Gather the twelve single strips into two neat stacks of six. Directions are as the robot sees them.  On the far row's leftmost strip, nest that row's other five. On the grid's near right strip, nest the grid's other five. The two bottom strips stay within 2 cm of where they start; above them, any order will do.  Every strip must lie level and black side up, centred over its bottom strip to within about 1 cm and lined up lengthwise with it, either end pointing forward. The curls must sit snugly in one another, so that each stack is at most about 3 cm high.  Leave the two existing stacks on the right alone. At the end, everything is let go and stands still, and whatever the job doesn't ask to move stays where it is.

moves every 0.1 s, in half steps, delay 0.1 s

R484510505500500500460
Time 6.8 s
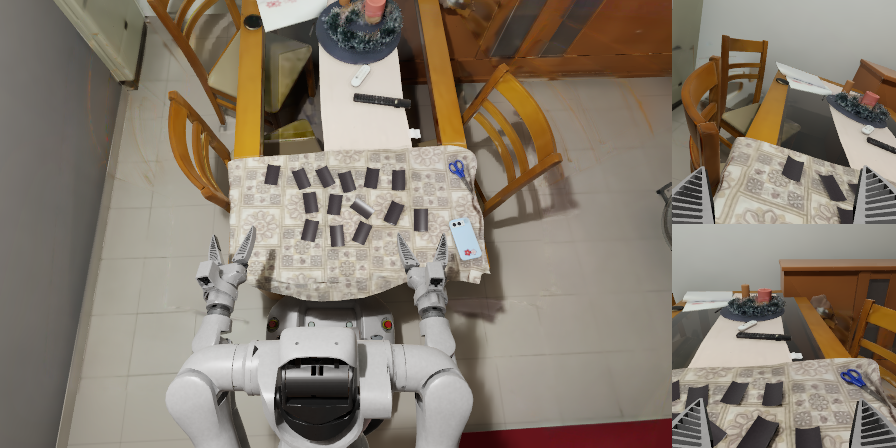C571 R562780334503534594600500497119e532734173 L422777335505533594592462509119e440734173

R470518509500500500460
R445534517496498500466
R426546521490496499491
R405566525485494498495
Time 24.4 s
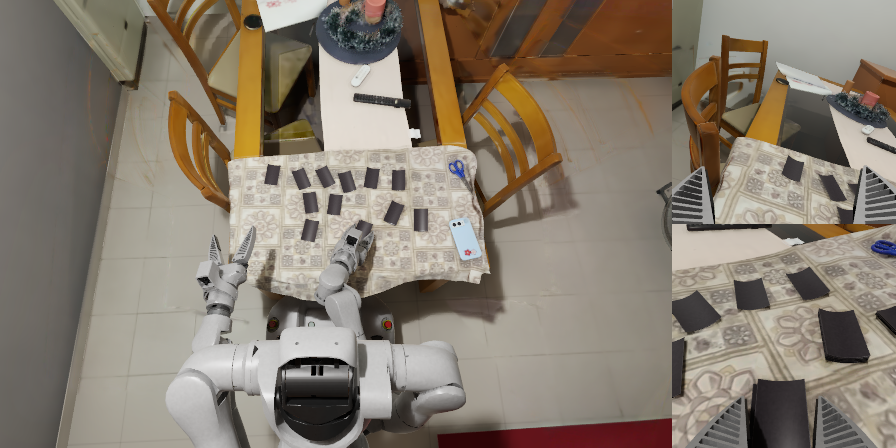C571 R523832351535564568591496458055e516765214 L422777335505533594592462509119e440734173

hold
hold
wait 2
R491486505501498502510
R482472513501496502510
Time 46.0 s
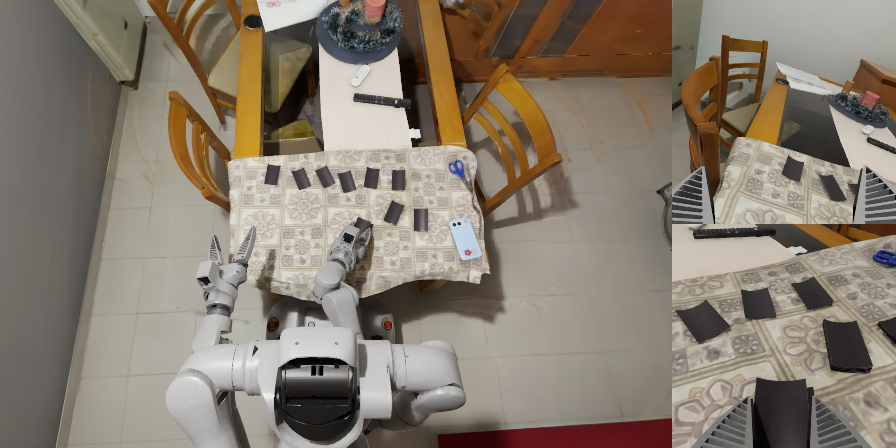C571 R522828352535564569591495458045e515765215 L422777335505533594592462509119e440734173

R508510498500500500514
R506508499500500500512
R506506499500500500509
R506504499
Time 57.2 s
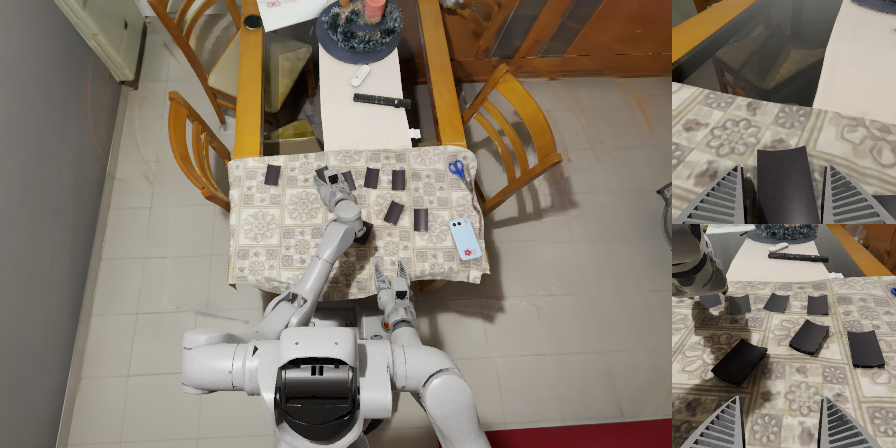C571 R541813318496556583600500505064e565730171 L486829405479564574594492534065e456767278

L502508503502500499471e488498512
L501504502500500500471e489500509
L499502503500500500485
L500502500500500500490
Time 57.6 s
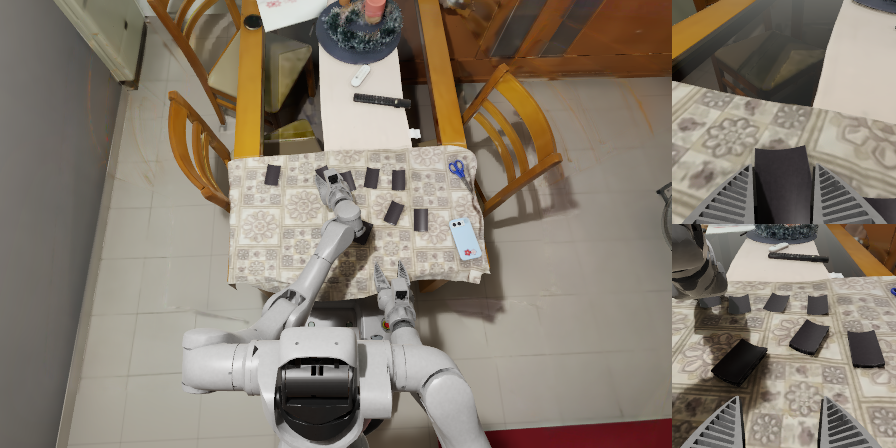C571 R541813318496556583600500505064e565730171 L486831406479563575594491534046e455766280

L502502499500500500490
L502502499500502500490
L502488499
L502474499
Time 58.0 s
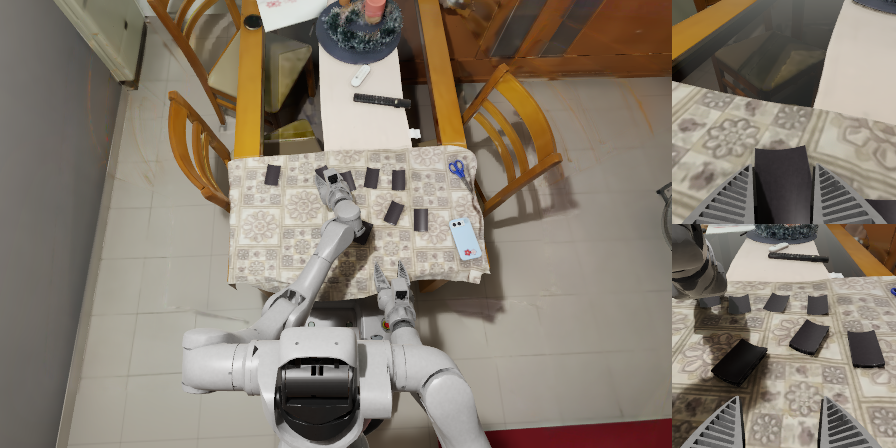C571 R541813318496556583600500505064e565730171 L486830406479563575594491534046e455766280

L502468499
L503472498
L505484497
L505494497
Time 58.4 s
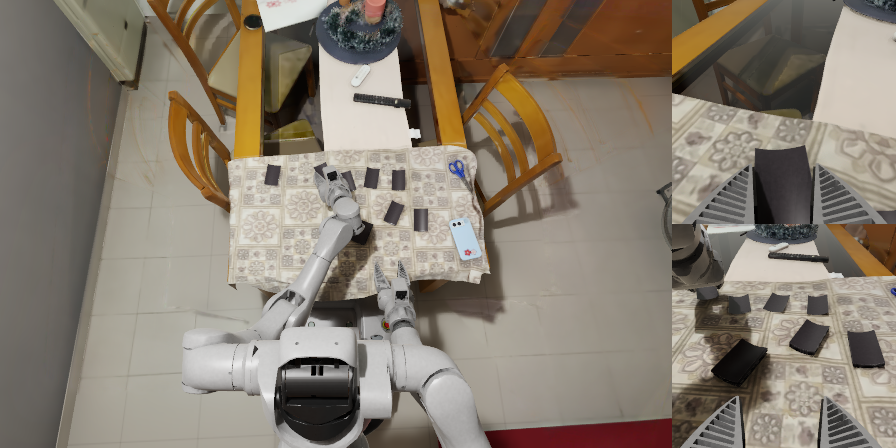C571 R541813318496556583600500505064e565730171 L486826406479563575594491533046e455767279

L505500497
L503500498
L503500498
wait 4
L486492499500506500490
L471484502500512500490
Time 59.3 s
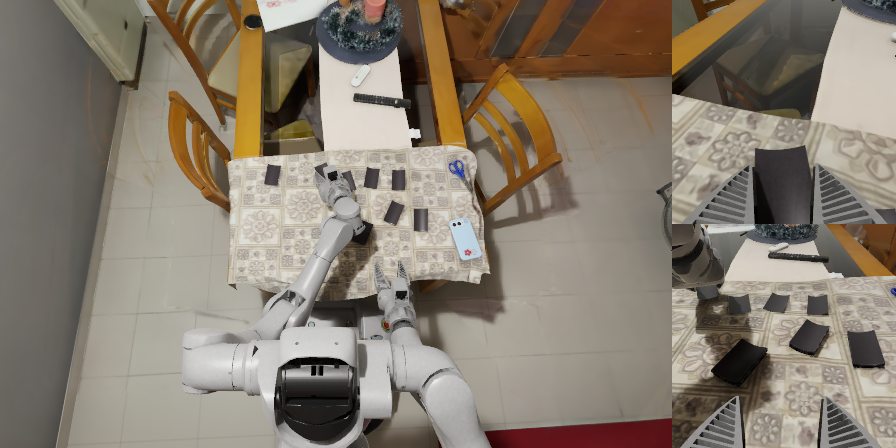C571 R541813318496556583600500505064e565730171 L486824406480563575594491532046e453767279

L438488502498520501490
L415492502498528501490
L385498504499536503490
L373502502499540505490
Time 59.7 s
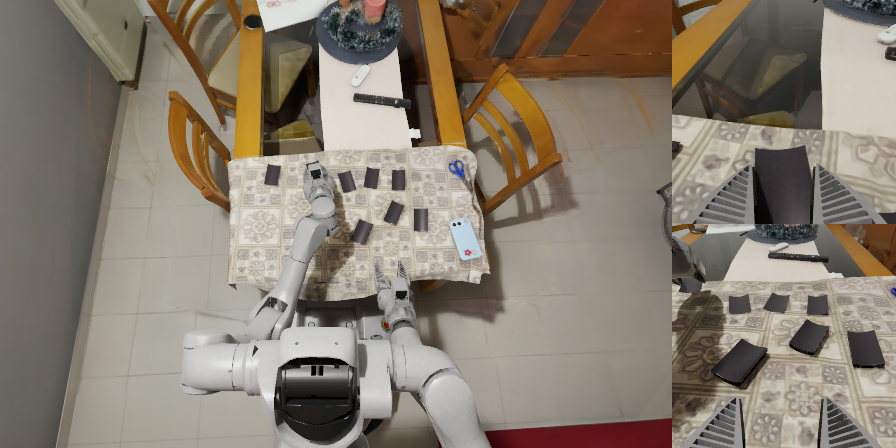C571 R541813318496556583600500505064e565730171 L475822407494564577598490516046e439771274

L366502502499540505490
L369502504499540505490
L381506504500532507490
L395508505500526507490
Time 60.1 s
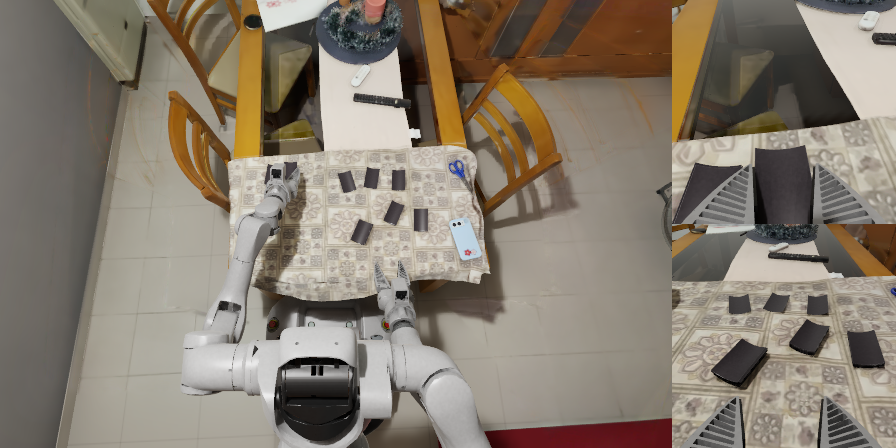C571 R541813318496556583600500505064e565730171 L452822408515565575599490488046e410770271

L423510507499514503490
L432514508
L468512505
L483510503
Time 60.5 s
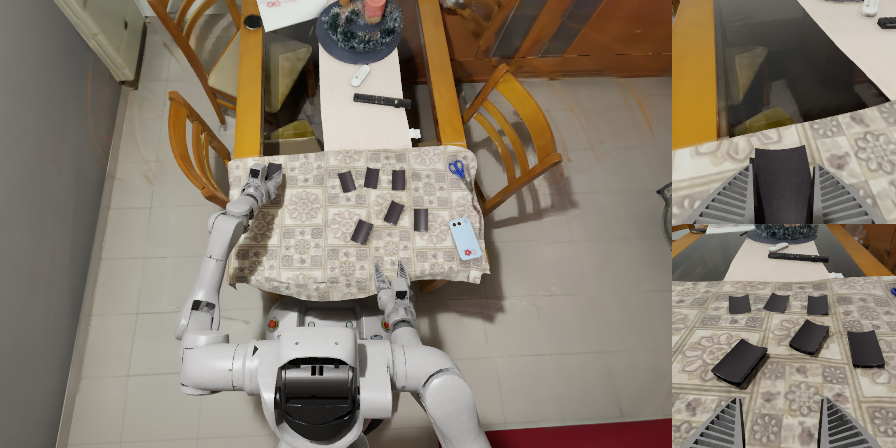C571 R541813318496556583600500505064e565730171 L439825409521566573598492479046e396763270

L492506502503500501514
L495504503503500501512
L494502501501500502509
L494500501
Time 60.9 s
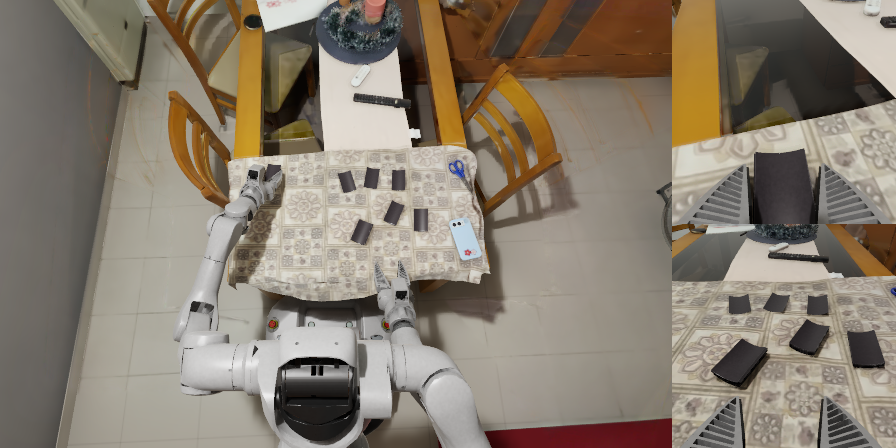C571 R541813318496556583600500505064e565730171 L438826409521565573598492479055e395763270

L495500503
L495500503
L497500502
L497498502
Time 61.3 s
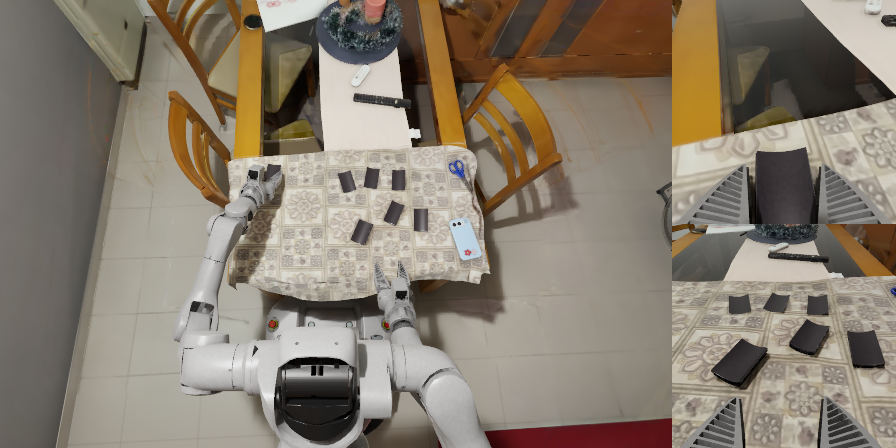C571 R541813318496556583600500505064e565730171 L438826409520565573598492479056e395763270

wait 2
L509484499500500500510
L517470497500500500510
L553466491499494498507
L586472483501488497500
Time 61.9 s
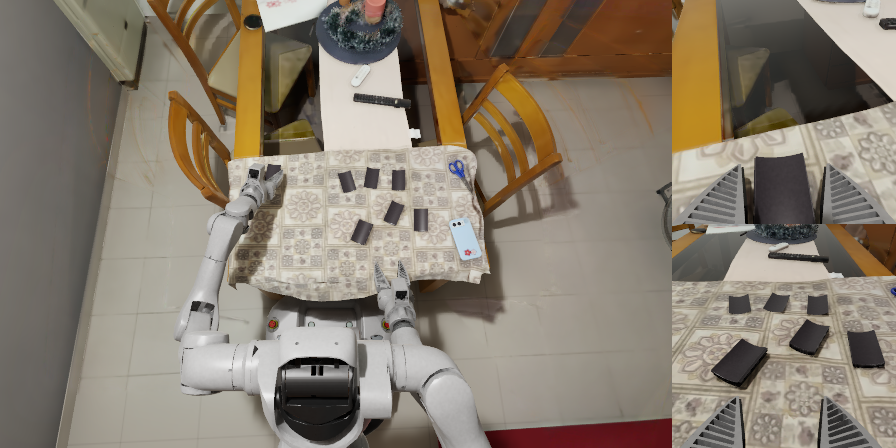C571 R541813318496556583600500505064e565730171 L439823408519565573598494481064e398764270

L629484473501484497500
L644494467501480497500
L651498464500480496500
L648496466501478497500
